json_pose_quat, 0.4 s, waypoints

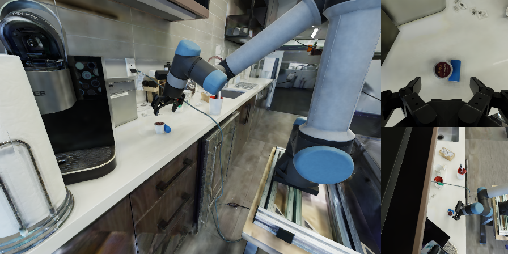R 545 132 114, 47 -13 -87, -28 -96 -1, 85. Camera 108 650 334, 46 -79 -40, -85 -52 5
{"arm": {"position": [0.545, 0.132, 0.114], "rotation": [0.031, 0.958, -0.137, 0.251], "gripper": 0.085}}

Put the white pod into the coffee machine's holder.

{"arm": {"position": [0.549, 0.137, 0.104], "rotation": [0.034, 0.958, -0.130, 0.253]}}
